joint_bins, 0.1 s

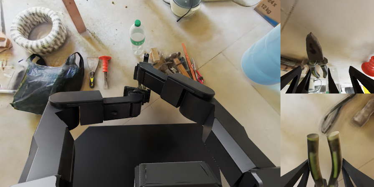R joints -43 -4 76 -41 -80 -51 43, 464 -13 82, 10 -1 -100, -18 -98 -1, 56. L joints 41 -14 -97 84 -90 -64 12, 372 24 111, 44 -8 -89, 17 98 0, 87. Camera 156 42 951, 24 -4 -97, -4 -100 3

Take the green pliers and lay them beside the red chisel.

128 128 128 128 128 128 128 39 127 129 128 127 128 127 128 224
